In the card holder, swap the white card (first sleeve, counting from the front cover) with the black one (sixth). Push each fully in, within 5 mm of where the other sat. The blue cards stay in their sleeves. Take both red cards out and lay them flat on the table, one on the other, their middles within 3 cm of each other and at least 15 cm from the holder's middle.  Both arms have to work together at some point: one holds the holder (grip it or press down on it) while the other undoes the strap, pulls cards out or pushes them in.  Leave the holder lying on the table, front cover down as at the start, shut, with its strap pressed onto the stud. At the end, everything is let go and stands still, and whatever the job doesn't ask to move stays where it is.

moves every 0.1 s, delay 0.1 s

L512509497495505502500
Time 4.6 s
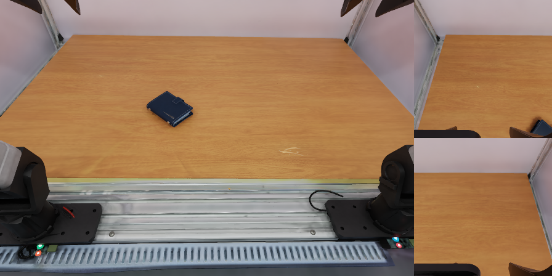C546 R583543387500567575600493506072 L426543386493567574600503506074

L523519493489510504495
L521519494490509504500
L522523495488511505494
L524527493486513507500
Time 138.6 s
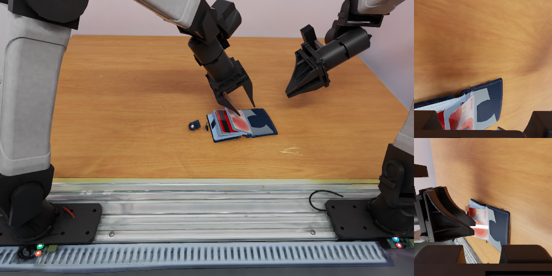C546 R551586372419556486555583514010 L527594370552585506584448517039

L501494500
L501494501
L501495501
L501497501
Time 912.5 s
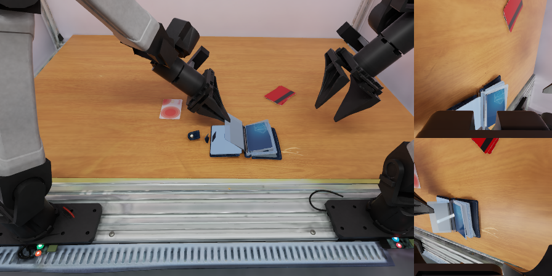C546 R565580347448585501585552501055 L515593359577563491563423497002

L494501499499500495500
L495501499499500495500
L495501500499500495500
L493502500499499495500
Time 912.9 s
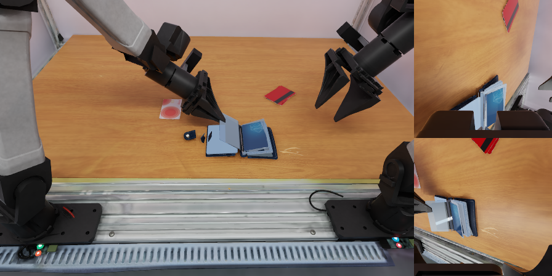C546 R565580347448585501585552501055 L512593359581558492559419498002

L493502501499499495500
L494502500498500496500
L497501500
hold
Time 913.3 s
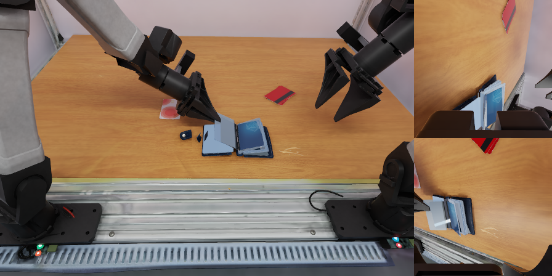C546 R565580347448585501585552501055 L510593360583555493555416499002

L501502499
L501503499
L501503499
L501503499
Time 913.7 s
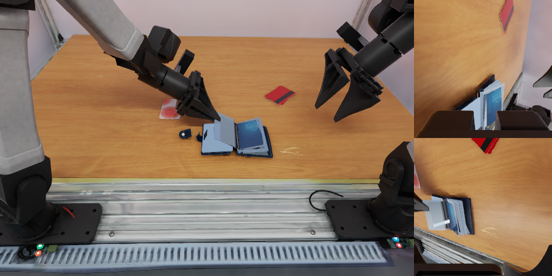C546 R565580347448585501585552501055 L510593360584554492554416498002

L500504499
L500504499
L500504499
L500504499
L500504499
L500504499
L500503499
hold
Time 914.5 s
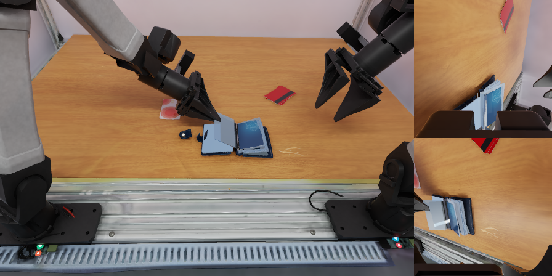C546 R565580347448585501585552501055 L510593360584553492553415498002

hold
hold
R487505502500499504495
R474509504500498508495
R462513503499497512490
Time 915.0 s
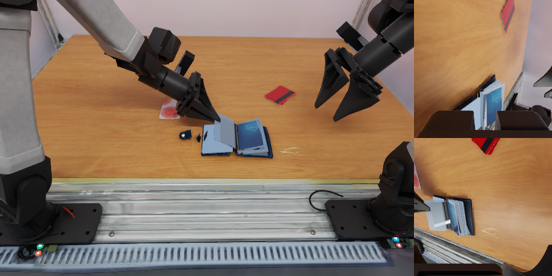C546 R564580349447585503585553502051 L510594359584553492554416499002

R456515497496497514490
R455515494494498515495
R456513494494499515490
R456513493493499515490
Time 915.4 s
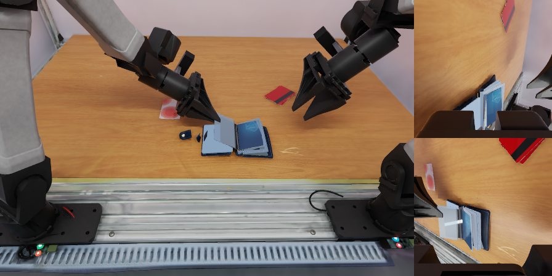C546 R552585353437578503578562508036 L510594359584553492554416499002

R456513492493499515490
R461515490492499514493
R467516487491500512490
R479512485491501509500
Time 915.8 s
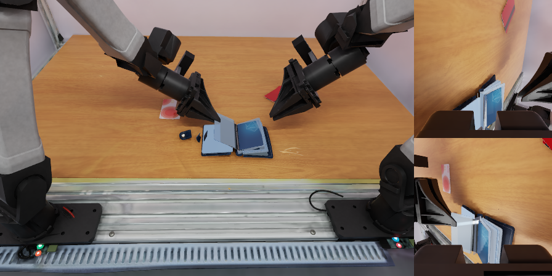C546 R539590355427569502568572511013 L510594359584553492554416499002

R482510485491501507496
R484510488493500507495
R484511488494499506500
R487511486493499505500
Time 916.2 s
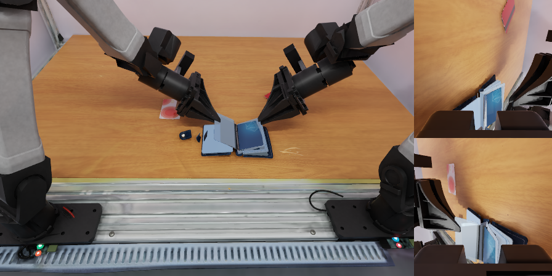C546 R533593355422563502563577509011 L510594359584553492554416499002

R491508486494500504500
R494508487494500503500
R496510488495499501500
R496510488495499501500
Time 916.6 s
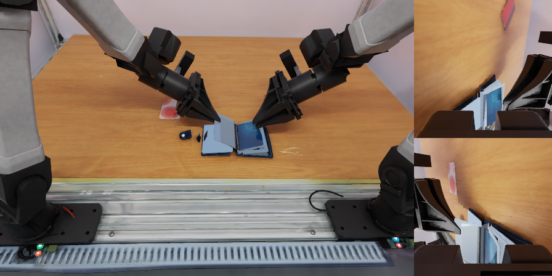C546 R531595354420561501561579507013 L510594359584553492554416499002

R497512488496499501500
R497512489496499501500
R498512488496499500500
R498509488496499500500
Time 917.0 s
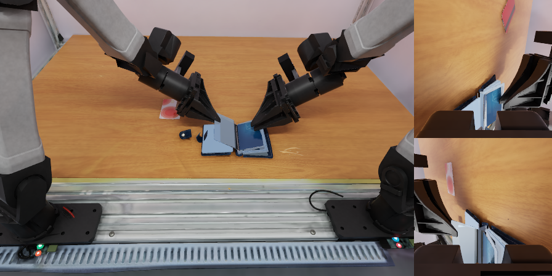C546 R530597354420560501560580507013 L510594359584554492554416499002

R499508488497499500500
R499507488497499500500
R499507488497498500500
R499507488496498500500
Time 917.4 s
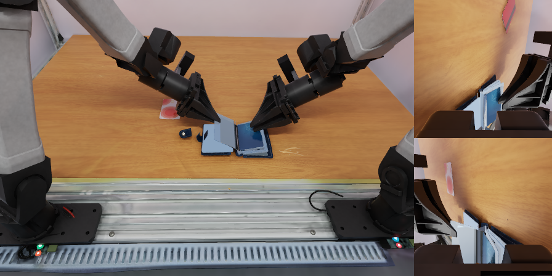C546 R530597354420560501560580507013 L510594359584554492554416499002

R499506488497498500500
R499505490497499500500
R500503494
R500503496
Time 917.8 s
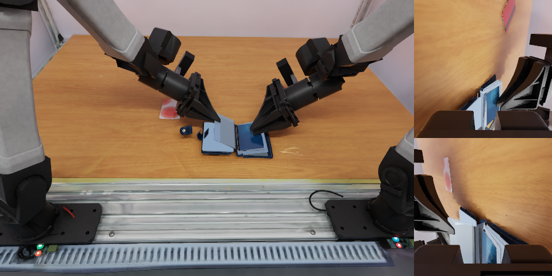C546 R529598352420559499559580506013 L510594359584554492554416499002

R500502497
R501502498
R501502499
hold
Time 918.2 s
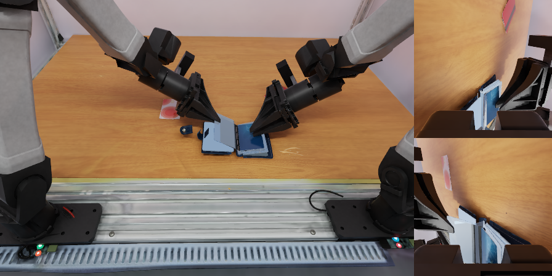C546 R529599351419559498559581505013 L510594359584553492554416499002

hold
R501504499499500499500
R501506498498500498500
R502507498497500498500
R502509497497500498500
R502511497497500497500
R503512497496500496500
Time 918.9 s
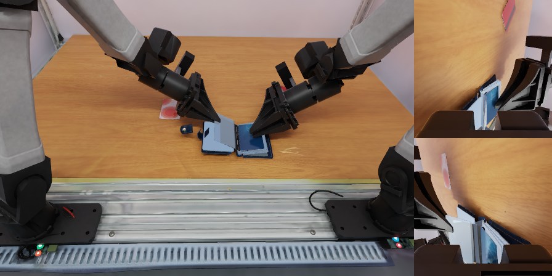C546 R529599350419558496558581503013 L510594359584553492554416499002

R504512498497500496500
R504510499498501496500
R504510500499501495500
R504510500500501495500
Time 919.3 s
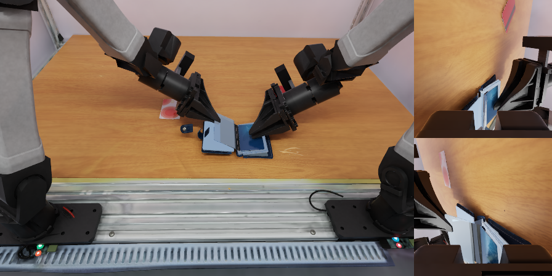C546 R529599350418557494557582501012 L510594359584553492554416499002

R504510500500501495500
R504510500500501495500
R504510500500501495500
R504510500500501495500
R504510500500501495500
R504509500500501495500
R504509500500501495500
R504509500500501495500
R504510500500501495500
R504509500500501495500 L499500500
R504509500500501495500 L497500500501499500500
R504509500500501495500 L496500500
R504509500500500495500 L494499500500498500500
R504510500500501495500 L494501500500498496500
R504509500500501495500 L494502500500498492500
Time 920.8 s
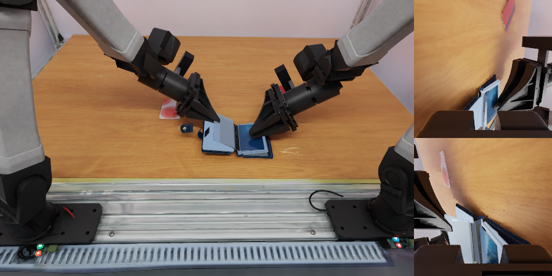C546 R529599350418557494557582501012 L509594359585553492553415499002

R504509500500501495500 L494503500498498490500
R504509500500501495500 L494503499497499489500
R504509500500500495500 L494503500496499492500
R504509500500500495500 L495502500495500496500
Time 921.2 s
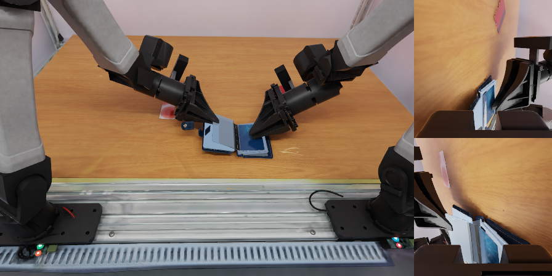C546 R529600350418557494557582501012 L509594359589545495545411497002

R504509500500500495500 L496501500496500498500
R504508501501500496500 L497501500497500498500
R504508501501500496500 L497500500497500498500
R504508501501500495500 L497501500497501498500
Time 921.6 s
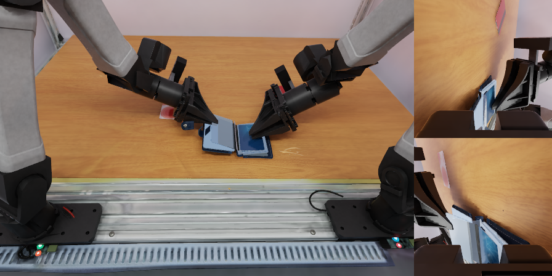C546 R529600350418557494557582501012 L508595359590543495543410499002

R504508500501500495500 L497501500
R504508501501500496500 L498500500
R504508501501500496500
R504508500501500495500 L500498500
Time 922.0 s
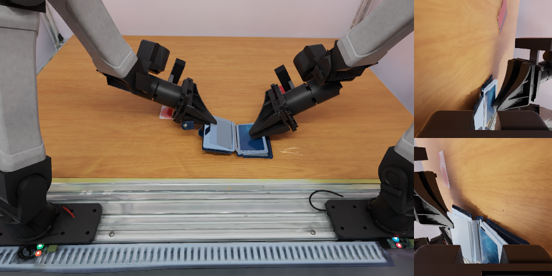C546 R529600350418557494557582501012 L507595359590542494542409500002

R504508500501500495500
R504508501501500495500
R504508501501501495500
R504508501501501495500
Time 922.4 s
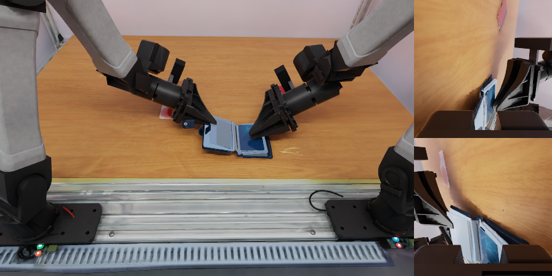C546 R529600349418557494557582501012 L507595359591542494542409501002

R504508501501501495500
R504508501501501495500
R504508501501501496500
R504508501501501496500
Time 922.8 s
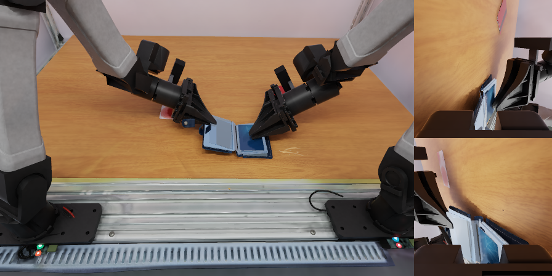C546 R529600349418557494557582501012 L507595359591542494542409501002

R504508500501501495500
R504508501501501495500
R504508501501501496500
R504508501501501496500
R504508501501501495500
R504508501501501496500
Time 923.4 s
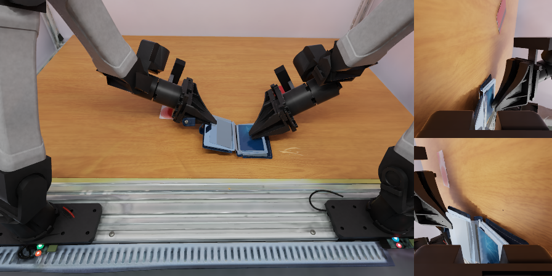C546 R529600349418557494557582501012 L507595359591541493541409501002

R504508501501501496500
R504508501501501496500
R504508501501501496500
R504508501501501496500
R504508501501501496500
R504508500501501496500
R504508501501501496500 L500500501501499500514
R504508501501501496500 L500500501501499500505
R504508500501500496500
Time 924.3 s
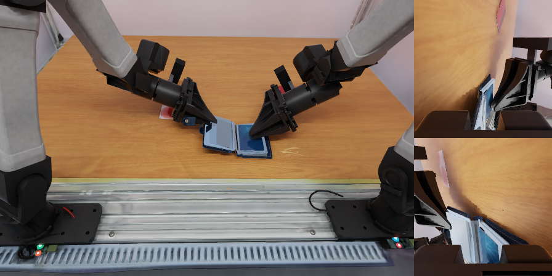C546 R529600349418557494557582501012 L507594359591540493541409502009

R504508501501501495500 L500503500
R504508501501501496500 L500503499
R504508501501501496500 L500503499
R504508501501501496500 L500503499
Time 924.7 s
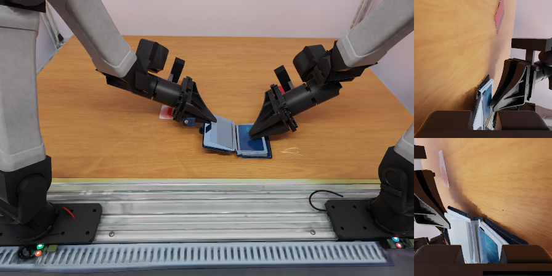C546 R529600349418557494557582501011 L507594360591540493540408501004

R504508501501501496500 L500503498501500502505
R504508501501501496500 L500503497500500501505
R504508501501501496500 L499502497
R504508501501501496500 L499502497
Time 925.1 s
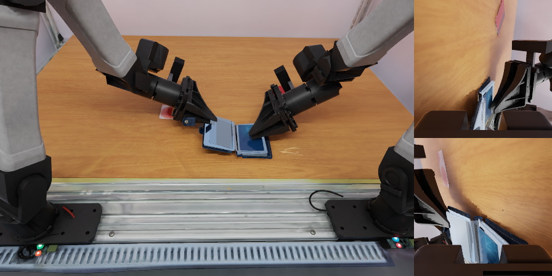C546 R529600349418557494557582501011 L507595360591541495541409501009

R504508501501501496500 L499501498
R504508501501501496500 L499501498
R504508501501501496500 L495500498500500501500
R504508501501501496500 L490499499500500502500
R504508501501501496500 L488497499501500503500
